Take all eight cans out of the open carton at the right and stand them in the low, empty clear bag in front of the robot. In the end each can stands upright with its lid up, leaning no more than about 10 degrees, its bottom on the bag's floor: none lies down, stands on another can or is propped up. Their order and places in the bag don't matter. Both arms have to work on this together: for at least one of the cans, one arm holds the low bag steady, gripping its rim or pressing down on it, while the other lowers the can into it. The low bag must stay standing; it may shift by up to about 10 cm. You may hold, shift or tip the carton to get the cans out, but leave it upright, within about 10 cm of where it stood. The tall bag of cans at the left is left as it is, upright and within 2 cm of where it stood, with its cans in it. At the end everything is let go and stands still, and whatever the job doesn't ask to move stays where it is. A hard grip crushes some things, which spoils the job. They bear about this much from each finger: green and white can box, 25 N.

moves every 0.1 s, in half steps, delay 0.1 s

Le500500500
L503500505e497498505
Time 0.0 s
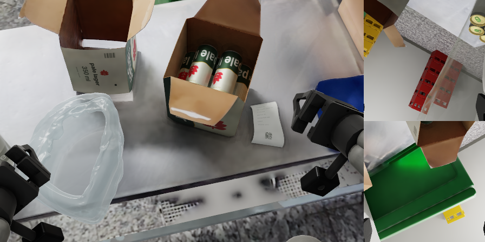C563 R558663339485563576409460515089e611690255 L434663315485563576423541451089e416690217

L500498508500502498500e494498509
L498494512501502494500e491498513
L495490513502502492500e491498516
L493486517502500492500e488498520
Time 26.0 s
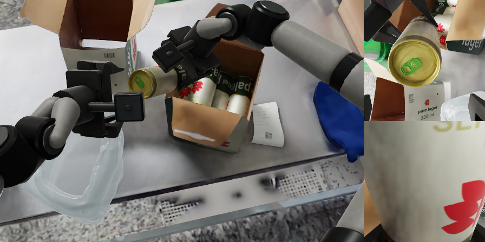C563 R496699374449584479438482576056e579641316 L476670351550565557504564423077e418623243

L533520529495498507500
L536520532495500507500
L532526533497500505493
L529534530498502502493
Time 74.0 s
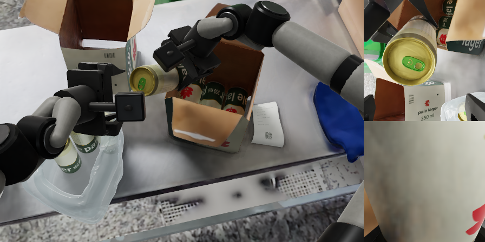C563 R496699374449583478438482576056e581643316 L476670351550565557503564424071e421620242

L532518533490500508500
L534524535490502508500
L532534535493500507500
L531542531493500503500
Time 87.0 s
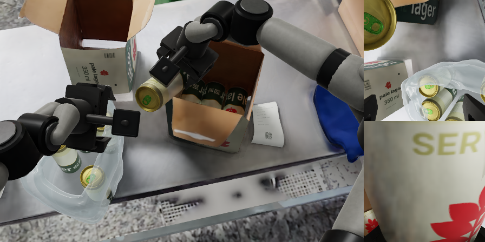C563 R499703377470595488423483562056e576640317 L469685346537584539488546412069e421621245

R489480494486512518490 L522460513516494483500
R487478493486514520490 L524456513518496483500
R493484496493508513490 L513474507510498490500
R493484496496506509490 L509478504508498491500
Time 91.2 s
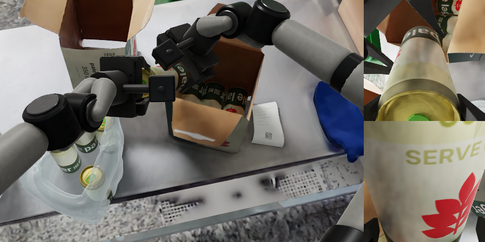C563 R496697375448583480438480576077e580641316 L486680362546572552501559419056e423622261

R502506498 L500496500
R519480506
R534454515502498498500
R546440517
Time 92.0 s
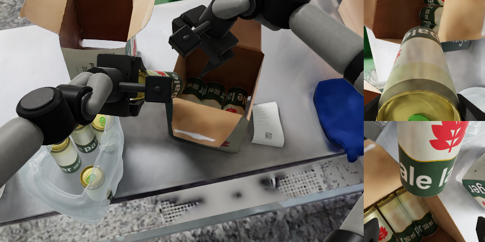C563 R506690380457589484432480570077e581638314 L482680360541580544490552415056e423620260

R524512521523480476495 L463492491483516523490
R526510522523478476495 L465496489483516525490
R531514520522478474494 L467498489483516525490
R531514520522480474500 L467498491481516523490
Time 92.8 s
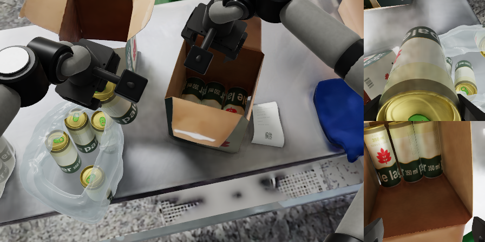C563 R517695388491599507410489542070e577636315 L466679356517598514458520412056e427618264

R516506513515486485500 L479508494487510514490
R508502510508492491500 L488506498493504507490
R509506506506494491494 L491506496493504507490
R511508506508492489494 L489506494492506509490
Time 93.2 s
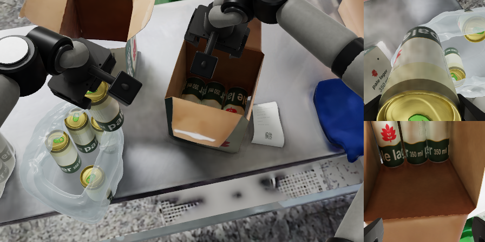C563 R520696391498599515406493534069e576634315 L462680355508599507451510413056e428618266

R513510507508492489500 L487506495492506509490
R511506506508492489500 L486506497492506509490
R513506509508492489500 L486506497492506509490
R509506506508492491500 L491506496495504507490
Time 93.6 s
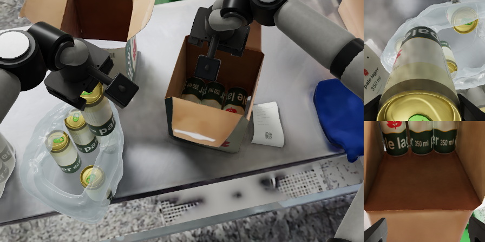C563 R522697392504598520404497530064e576634315 L459680354502600502447502415056e428618268

R506504501503496495500 L495506497
R502504498 L496504497
L498504498
L498504498
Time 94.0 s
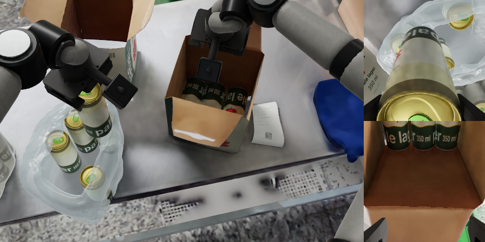C563 R522698393505597523404499527064e576634315 L458680354500600501446500416056e428618268

R504502501 L498504498
L498504498
L498504498
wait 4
R504528509 L496506499
R506556520502502500500 L496512499498502500490
R508576522 L494516499
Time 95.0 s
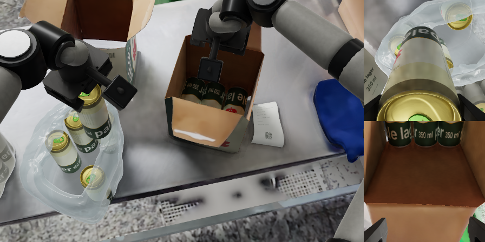C563 R523700395506597524404500527064e575635315 L458681354500600500446500416056e428619269

R504562513 L496510501
R503556515500502500495 L496508501
R502560521502502500495 L496510501502502498490
R504574523 L494514499
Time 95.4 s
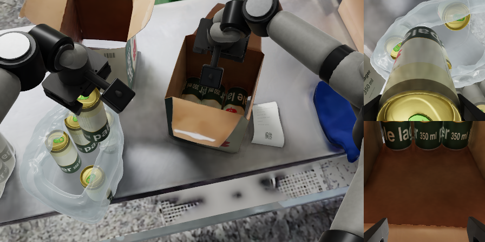C563 R525712399508597525404500527061e574641319 L457684353499600498445498417056e428619269

R501560515 L500510502e508494500
R498556510 L498508502e510492500
R496562511 L497504504502502498490
R498574512 L505504505503504496490
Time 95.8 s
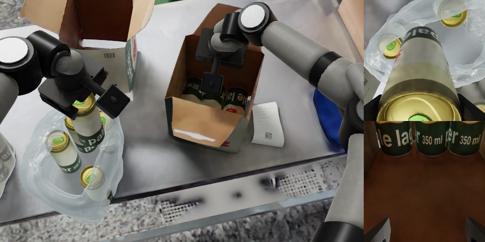C563 R526723401509597524404502528059e571646321 L454687353498600498445497417056e428619269

R496558507 L503504505
R493552505 L502508502
R491558506 L500510502
R493570503 L498512502503502496490
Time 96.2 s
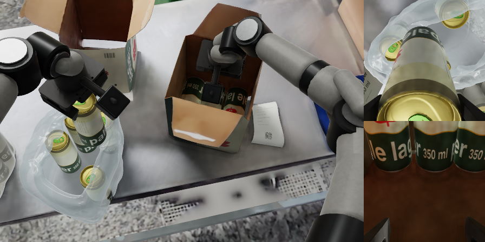C563 R527737403509597524404502527059e569654324 L455688353499600498443498418056e428619269

R495560497 L500510502
R494546499 L500508502
R493538503 L500508502
R495536503 L500508502
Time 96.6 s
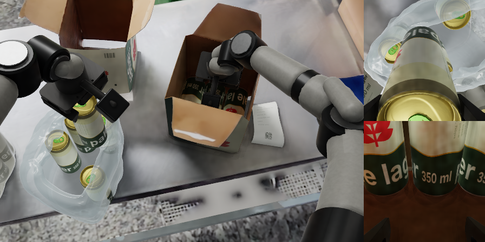C563 R527748403509597524404502527059e567660325 L455690353500600498442498419056e428620270

R496534501 L500506500500502498490
R493524503 L502504500
R491516504 L500502502
R493514503 L499502504
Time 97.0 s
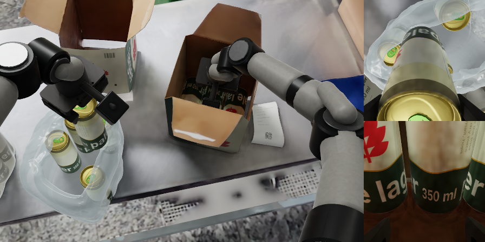C563 R527754403509597524404502527059e565663326 L454691353500600497441498419056e428620270

R495514503 L499502504
R495514503 L499502504e506494499
R495514503 Le506494499
R493512503 L501496504
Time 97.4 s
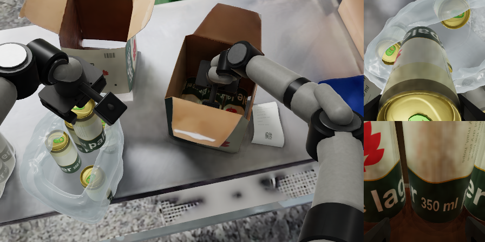C563 R527756403509597524404502527059e564665326 L454692353500600498441498419056e428620270

R495506503 L509492504
R495500503 L509492504
R495498505 L507494504
R495498505 L504496503
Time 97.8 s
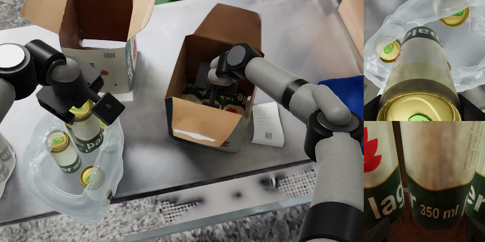C563 R527758403509597524404502527059e564666326 L452692353500600498442498419056e428620270

R495498505
hold
hold
hold
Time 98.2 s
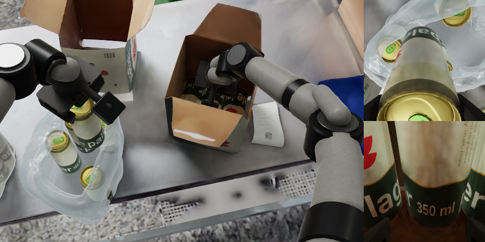C563 R526757403508597524404501528059e563666326 L453692353500600499442499419056e428620270

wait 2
R496522501 L504526501
R491544502 L505552503
R491552494 L502580498
R491546492 L495592493
R496530497 L495576493
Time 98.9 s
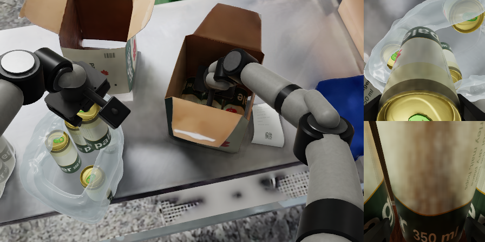C563 R526764404508597525404500528059e560670327 L455700354502600500442501419056e428622272

R499526496 L499570496
R497522493 L500572500
R495524493 L499582494
R494518491498500502483 L498586491
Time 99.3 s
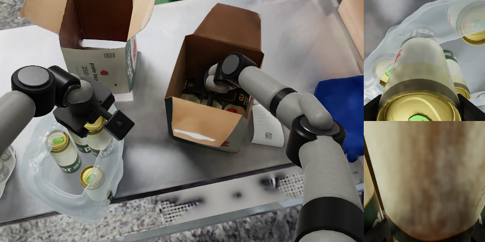C563 R526768405508596526404500529059e558673327 L455711355502600501442502419056e427626276

R492512490498500502483 L499586494
R496510491498500500486 L501568496
R498508491498500500486 L496566497
R496506491498500500486 L493570496
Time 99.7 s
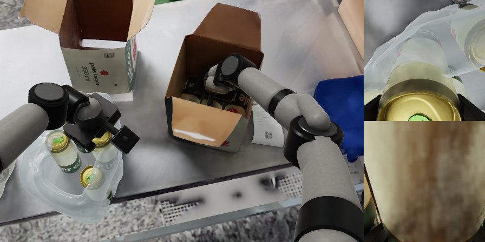C563 R526769405508596526404500529057e557673327 L457727354502600499441501419056e427632281

R496476491 L491568494
R495444495 L494558491
R498442502 L493538495
R503426515 L495524497
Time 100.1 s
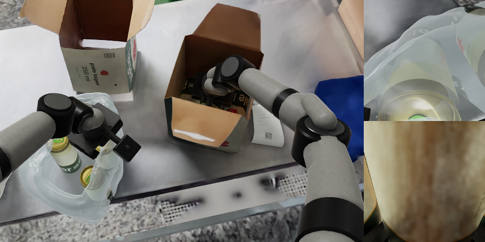C563 R524766402508597524404500528057e560671326 L457737354502600499441500419056e427637285

R505420507 L493522496
R503410507 L491524496
R504436509 L491520494
R509438508 L491514492499502504514
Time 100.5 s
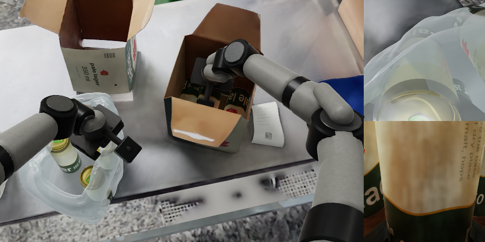C563 R523752403506597525404499529056e564664326 L457739354502600499441500419056e427638286

R508432500500498498490 L491510494499502504507
R505412503 L493510495
R504432509 L493512493
R505436507 L493512493
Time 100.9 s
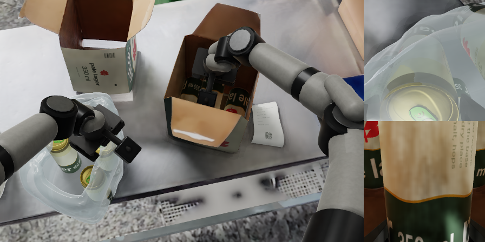C563 R524741403507597525404500528056e567657325 L456740354502600500441501419063e427638286

R504430501 L495508493
R501410504500498500490 L495506495
R502430509 L497504495
R501414506 L498468498
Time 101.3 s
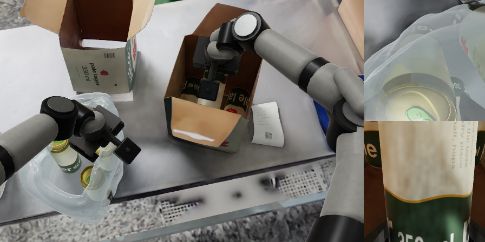C563 R525732403507597524404501527056e568652324 L456740354501600500441500419062e427639286

R500394498 L498434498
R494364499 L502396500e491456462
R490356498504502503490 L499376504e489452453
R473408474496506509490 L506390501506494491500
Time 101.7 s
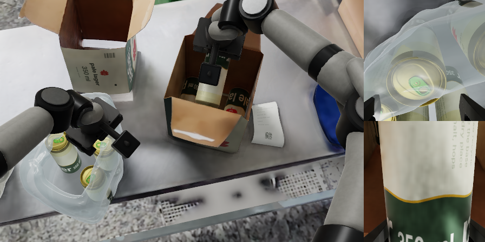C563 R524712402507597523404501527056e570643321 L456727354499600499440499420062e427633282

R457456459491510515490 L511412496509490485500
R451486447487512514490 L515422495509490484500
R473490464491508506490 L511448498506494489500
R465490460490506510490 L512454502511492488500
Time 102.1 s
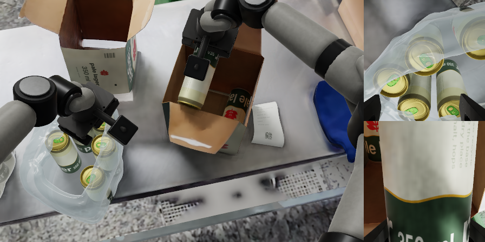C563 R517704395500598517406494534056e572638318 L458711353507600504445507417062e425627273

R454492452487510514490 L521454498512490482500
R439494439483510515490 L523448498515488478500
R460494457488504510490 L512458502511490486500
R467490463487508514490 L518454500514488482505
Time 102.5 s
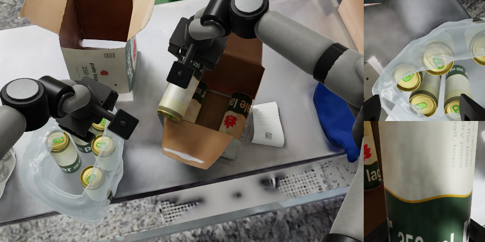C563 R508704386492599509409489541056e573638318 L461704353516598511451518415062e424624267

R463488460482518519490 L529440498520484473505
R466484465477520524490 L531426498525482468505
R476484475477518524490 L524426501524480470500
R486480487477522524490 L527428499522480470500
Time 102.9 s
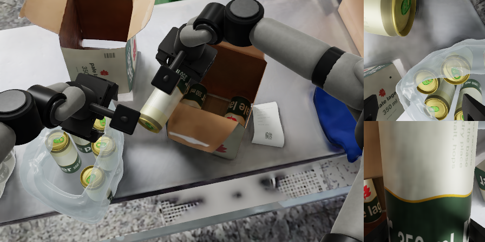C563 R501704379482598498414486550056e574638317 L466695352529593523462533414067e422622260

R490478490477522524490 L531428498522480470500
R485474491481520525490 L527432497522482472505
R489478494484516521490 L523440496519486475505
R491482494486512518490 L516450499514488480500
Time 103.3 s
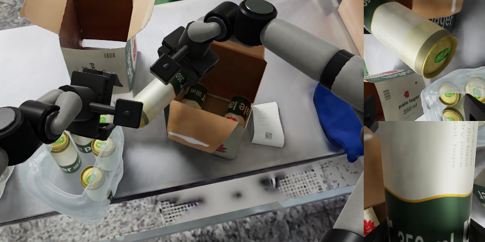C563 R499702376465592485427483566056e577640317 L472682352543580542484553417071e421621249

R494484499494508511490 L508470500509492487500
R494482501496508511490 L510472500508494489500
R490480498494506511490 L510470500508494489500
R492480498494506511490 L513470498508494489500
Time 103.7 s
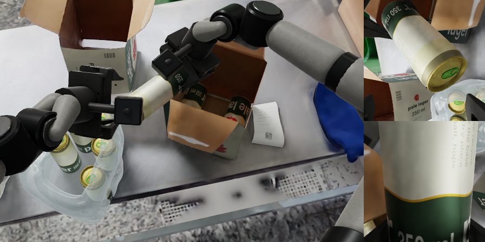C563 R498701375457588481432482571056e578641317 L474677351547573549493559419072e421621245

R494482501496506509490 L508474500508494491500
R496482501496506507490 L508476500506496491500
R494482501496504507490 L508478500505496493500
R492480498496504509490 L508476500505496493500
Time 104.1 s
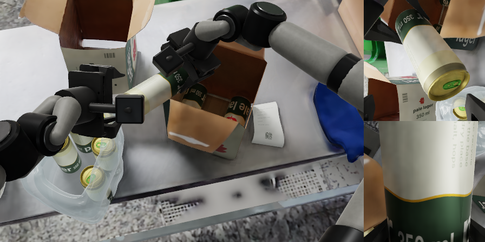C563 R497701374453586479435483574056e579642316 L475674351549569553499562421072e421621243

R492482498496504509490 L511476498506496491500
R496484501499504506490 L506480499505496493500
R495484503 L502486500
R496482501 L502490500
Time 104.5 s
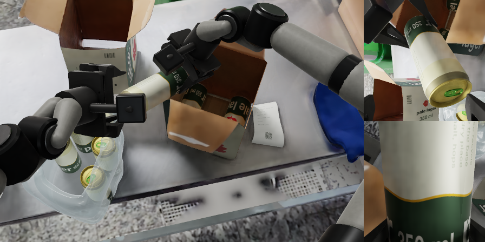C563 R497701374451584478437483576056e580642316 L476671351550566556502564423072e421621242

R496482501 L502492500
R495482503 L502492500
R495484503 L502492500
R498490502 L502492500
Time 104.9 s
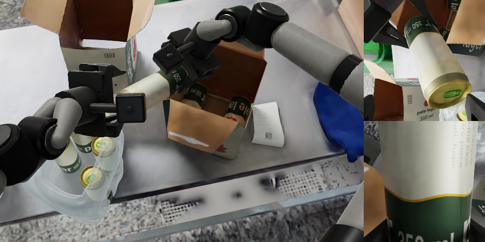C563 R497699374450584479438482576056e580642316 L476671351550565557503564423072e421621242

R500496502 L502494500
R500498500
hold
hold
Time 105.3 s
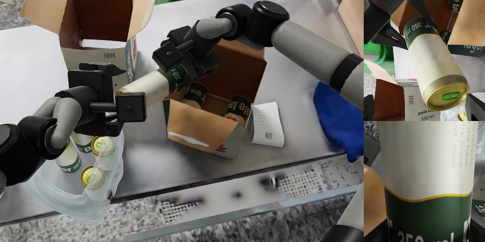C563 R496698374449584479438482576056e580642316 L477670351551565557503564424072e421621242

hold
R500500500492498511490
R502498500484496521490
R508504500479494524490
R511516494476492520490
R507512493477492522490
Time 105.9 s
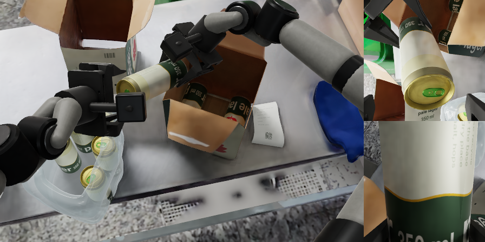C563 R497696375439573470439480577056e581646318 L477670351551565557503564424072e421621242

R503508496479494524490
R495506493487494514490
R497510493493496503490
R498506491
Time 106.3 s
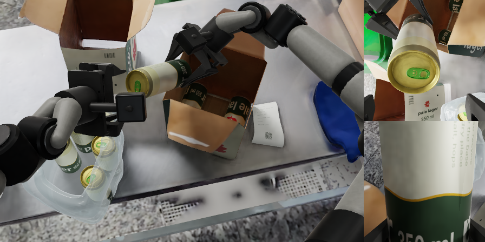C563 R498697375431562462440481578056e581653319 L477670351551565557503564424072e421621242

R497504493
R497504495
R499504494
R499504496
R501504496
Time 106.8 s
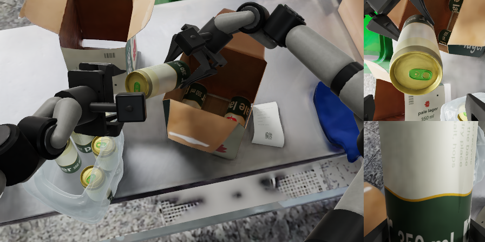C563 R498697375432562461439481577056e581653319 L477670351551565557503564424072e421621242

R498504498
R498502498
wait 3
L510520520
L520538541
L520542535
L524540525
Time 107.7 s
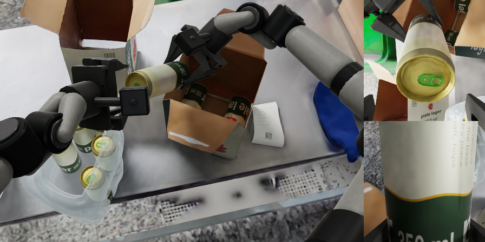C563 R497698375432562461439482577056e581653320 L479673356551564558505565424072e421621247

L522536531
L516532530500500502496
L519528516
L508514510500502502492
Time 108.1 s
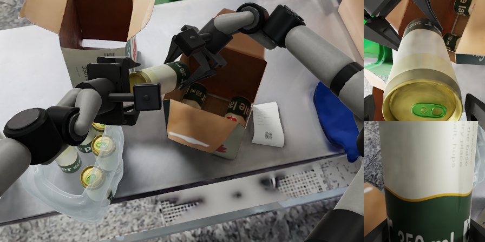C563 R497698375432562460439482577056e581653320 L483679360551564557505564424070e421622256

L500508508500502502495
L499506504500502502479
L498506502500500502482
L498502502502500502490
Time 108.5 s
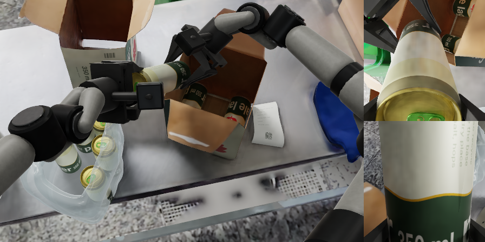C563 R498698375431561461439482577056e581653319 L483680361551565557505564423056e421623257

L498502502502500502490
R500500498500500500523 L498502502502500502490
R500500498500500500523
R500502500500500500518
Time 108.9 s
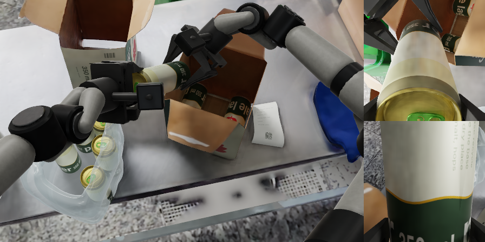C563 R497697374432561460439481577068e581653319 L483681361551565557504564423056e421623258

R507506505 L502496502
R505506505 L504496501
R504504503 L502496500
R504504503 L502496500
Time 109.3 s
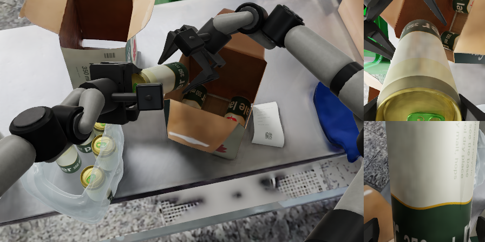C563 R497697374432561460439481577077e581653319 L483681361550565557504564423056e421623258

R524484513 L502496500
R544466525502500498500 L502496500
R550452535e498476498
R545470529515494489500e492472498 L475494491488500510490
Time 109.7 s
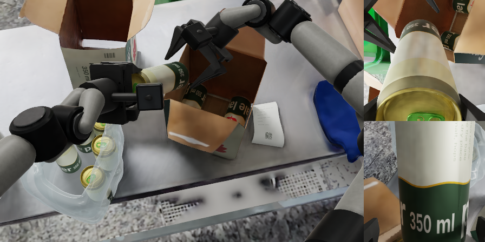C563 R502694377432562460438482576077e581652319 L483681361550565557504564423056e421623257

R535490521524488480500 L449492482475500522490
R522506511527484475500 L431490478470500529490
R522508511527486477500 L424486481470496527490
R524504513527486477496 L427490479470496527490
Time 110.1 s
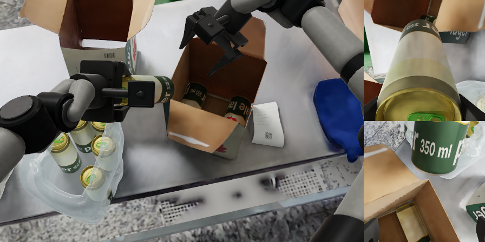C563 R509692381443575466431479569077e579648319 L475680357541580544494550414056e422620255

R526506513527486475500 L429494476470498529490
R526510513527486475495e487468493 L431498476470498529490
R522510513527486475500e487466491 L431498478468498526490
R521504516529488477500 L436502475468500526490
